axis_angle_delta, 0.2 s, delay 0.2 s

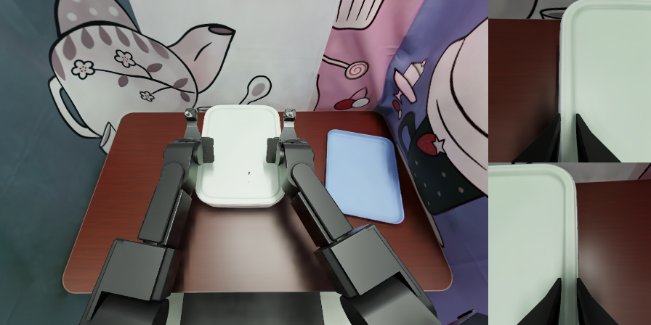R 582 -76 93, 66 3 -75, -1 -100 -5, 16. L 583 156 93, 65 -5 -76, -2 -100 5, 16. Base. Camera 218 26 628, 50 1 -86, 0 -100 -1

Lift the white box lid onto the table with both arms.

right position: 1.0 0.1 0.7; rotation: -0.09 -0.90 0.42 0.6; gripper: 0.0
left position: 1.4 0.0 1.1; rotation: -0.02 -1.00 -0.05 1.4; gripper: 0.0
base: 0.0 0.0 0.0
